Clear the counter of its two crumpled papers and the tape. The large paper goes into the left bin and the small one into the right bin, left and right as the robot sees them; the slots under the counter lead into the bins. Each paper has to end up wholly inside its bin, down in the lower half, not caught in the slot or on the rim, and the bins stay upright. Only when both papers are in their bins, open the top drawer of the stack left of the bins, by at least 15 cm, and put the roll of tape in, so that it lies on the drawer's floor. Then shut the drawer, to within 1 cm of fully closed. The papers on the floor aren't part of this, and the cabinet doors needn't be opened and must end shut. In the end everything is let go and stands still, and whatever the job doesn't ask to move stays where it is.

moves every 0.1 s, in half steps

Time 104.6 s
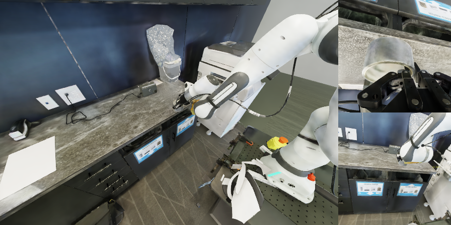C544 R506631397453581535440499420013e602509327

hold
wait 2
R473502468514470496490
R446500434526442490490
R422500406536418488490
R414500396541408488490
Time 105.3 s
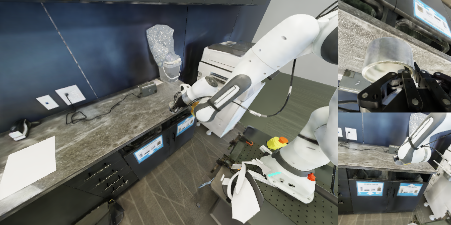C544 R499631387449580530465513407013e601510327

R415502398542404490490
R415506404544404491490
R414512411545404493490
R411520410548404494490
R411530410549406498490
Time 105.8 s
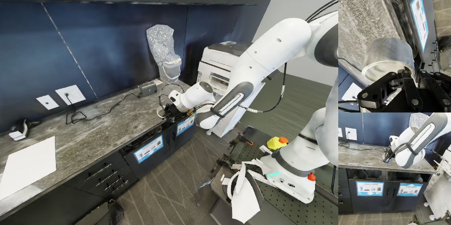C544 R485631368441579518526540412013e598512328

R412540412553406500490
R413550414554408504490
R417558417557408505490
R420564420558410507490
R421568422559410509490
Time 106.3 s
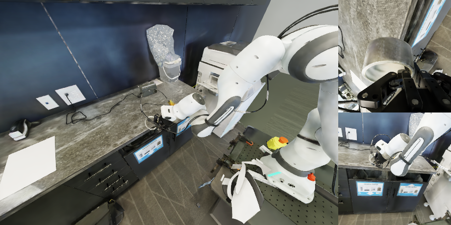C544 R471639352435575510566563459013e587521327

R420574424561410508490
R418578425563412509490
R415592433569416508490
R413604438574420508490
R412620445578426509490
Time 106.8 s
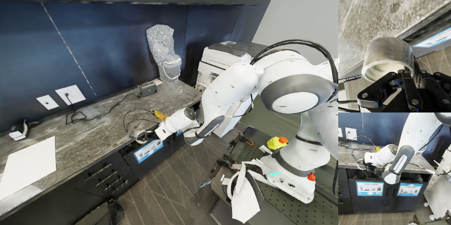C544 R458653342430572507571566526013e573537317

R409630453582430511490
R407636459585434512490
R408642460587434513490
R408636471588446506490
R410630481590460501490
